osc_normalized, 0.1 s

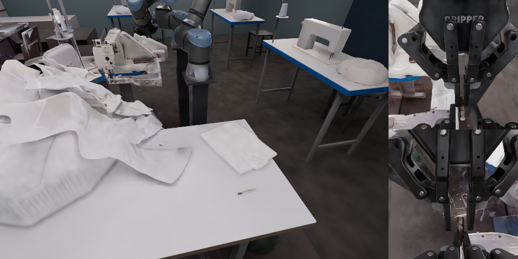R 242 28 305, -11 41 -91, 99 -7 -15, 7. L 243 57 312, -15 -74 -66, -99 6 15, 22. Camera 251 1348 616, -17 -77 -62, -98 21 0

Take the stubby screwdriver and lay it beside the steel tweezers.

[0.000, 0.000, 0.000, 0.000, 0.000, 0.000, 1.00, 0.000, 0.000, 0.000, 0.000, 0.000, 0.000, 0.51]
